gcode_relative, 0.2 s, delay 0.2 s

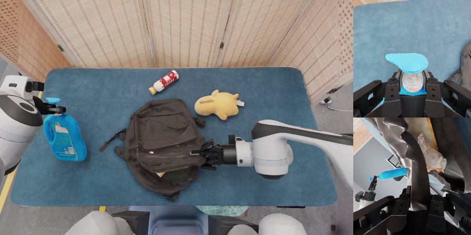R 313 -54 129, -1 96 -26, -73 -18 -66, 9. L 435 470 246, 40 -1 -92, -5 -100 -1, 33. Camera 150 6 878, 40 3 -92, 5 -100 -1

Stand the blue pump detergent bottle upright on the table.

T1 G91 G1 X0.4 Y-0.1 Z0.0 A0.0 B0.0 C0.0 S0.0
T2 G91 G1 X4.4 Y1.8 Z5.8 A-0.7 B-6.2 C-4.2 S0.1
